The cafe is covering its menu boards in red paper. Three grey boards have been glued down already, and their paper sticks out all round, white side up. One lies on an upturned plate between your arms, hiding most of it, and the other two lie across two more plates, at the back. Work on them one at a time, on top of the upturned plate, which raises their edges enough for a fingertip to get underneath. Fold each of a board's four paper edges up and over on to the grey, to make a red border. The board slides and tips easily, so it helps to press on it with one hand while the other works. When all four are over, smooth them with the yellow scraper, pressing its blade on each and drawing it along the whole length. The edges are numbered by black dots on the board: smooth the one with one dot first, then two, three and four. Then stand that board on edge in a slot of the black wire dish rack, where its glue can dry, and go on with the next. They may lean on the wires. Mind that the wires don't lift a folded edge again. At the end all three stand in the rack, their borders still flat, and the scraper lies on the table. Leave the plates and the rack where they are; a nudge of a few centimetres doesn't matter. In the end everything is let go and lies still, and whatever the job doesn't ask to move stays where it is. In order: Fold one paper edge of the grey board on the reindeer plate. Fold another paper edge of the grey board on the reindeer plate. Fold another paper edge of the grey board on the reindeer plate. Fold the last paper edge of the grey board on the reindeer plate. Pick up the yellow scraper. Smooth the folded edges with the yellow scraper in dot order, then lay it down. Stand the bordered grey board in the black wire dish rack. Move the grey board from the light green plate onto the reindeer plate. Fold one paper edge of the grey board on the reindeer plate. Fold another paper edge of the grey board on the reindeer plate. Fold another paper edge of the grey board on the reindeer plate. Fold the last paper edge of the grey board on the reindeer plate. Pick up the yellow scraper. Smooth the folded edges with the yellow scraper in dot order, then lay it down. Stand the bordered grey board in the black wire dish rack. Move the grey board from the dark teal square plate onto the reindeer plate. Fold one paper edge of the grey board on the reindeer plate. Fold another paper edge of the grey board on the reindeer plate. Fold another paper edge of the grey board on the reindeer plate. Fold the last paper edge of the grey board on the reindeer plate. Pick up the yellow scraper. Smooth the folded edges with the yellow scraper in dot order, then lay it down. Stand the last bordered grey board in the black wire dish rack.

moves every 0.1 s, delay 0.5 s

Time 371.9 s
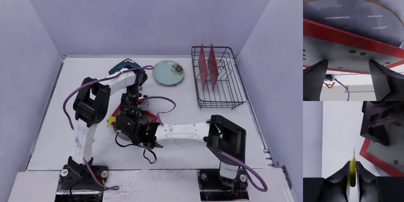C558 R466683348460543581570571497007 L481708358500598479600499494074

R505523503 L500539520508500504500
R506524503 L499538520508500504500
R507523502 L499538521508500504500
R507520502 L499538521508500504500
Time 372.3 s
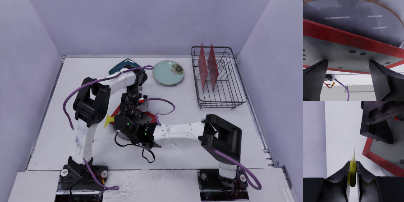C558 R464684348458542581566575495007 L481708358500598479600499494074

R507517502 L499538520508500504500
R507515502 L500539520508500504500
R508516502499501497494 L500538520508500504500
R508516502499501497494 L499538520508500504500
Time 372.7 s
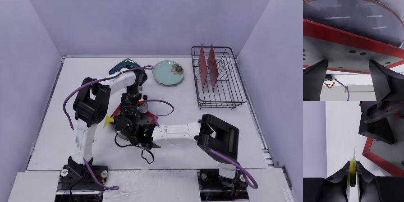C558 R464686348458541581565576495007 L481708358500598479600499494074

R508516502498501497494 L499539520508500504500
R507515502498501497494 L499539521508500504500
R505509502 L499538521508500504500
R502504500 L499539521508500504500
